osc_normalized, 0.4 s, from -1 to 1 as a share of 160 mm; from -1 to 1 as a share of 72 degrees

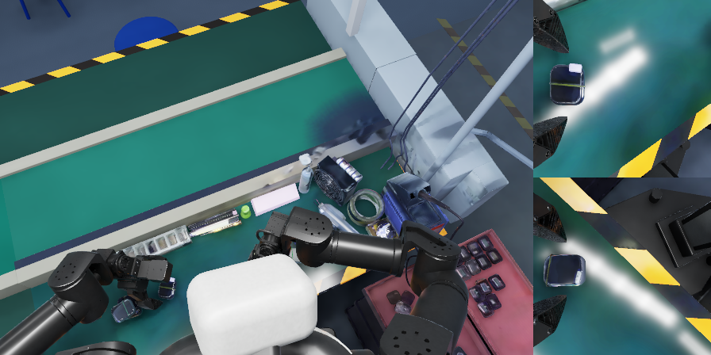R 277 -41 35, -17 7 -98, 42 91 -1, 67. L 258 245 30, -7 -34 -94, -98 18 1, 78. Camera 25 -20 1227, 42 -2 -91, -5 -100 0

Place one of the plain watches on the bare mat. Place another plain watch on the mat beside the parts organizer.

[0.077, -0.322, 0.133, 0.036, -0.105, 0.276, -0.44, -0.062, 0.125, 0.437, 0.063, -0.042, -0.277, -0.69]
